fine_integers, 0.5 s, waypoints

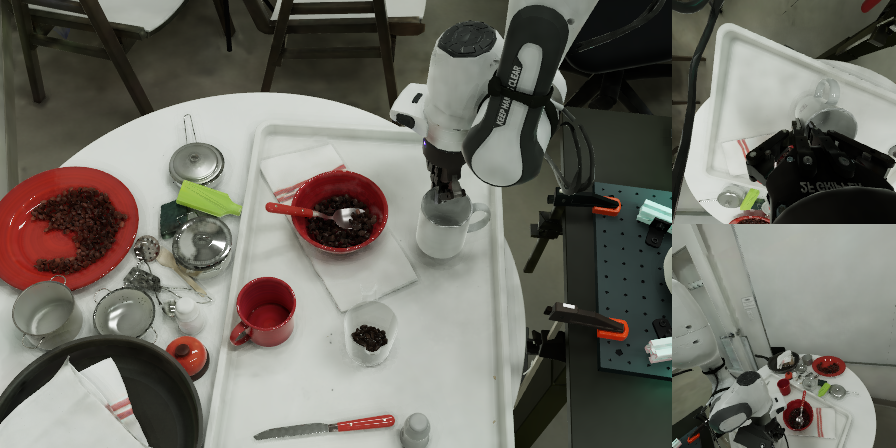R 379 -157 118, 0 0 -100, -40 92 0, 8. Camera 441 567 1132, 8 -53 -84, -99 -14 0
37882,-15700,11783,6399,-30742,38,757

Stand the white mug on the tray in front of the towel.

38145,-15907,11462,6346,-30769,42,3
